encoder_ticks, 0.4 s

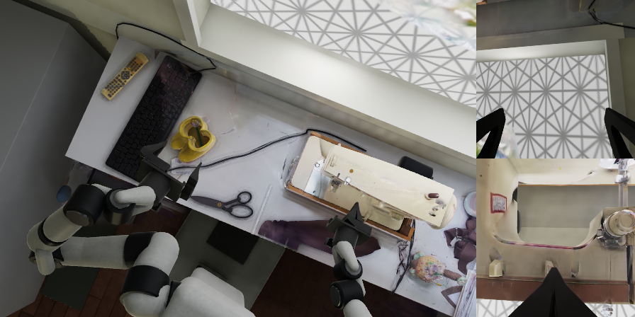R joints -72 76 -106 -124 -103 19 -37, 412 -203 239, 86 4 -50, -6 100 -2, 0. L joints 44 71 122 -142 15 -68 -78, 275 245 449, 78 -1 -62, 1 100 0, 89. Camera 266 96 1349, 8 4 -100, 52 -85 1
1231,2909,840,637,875,2260,1629,0,2548,2859,3436,428,2219,1272,1161,89

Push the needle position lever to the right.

1230,2944,832,647,866,2272,1685,0,2548,2859,3436,428,2219,1272,1161,89
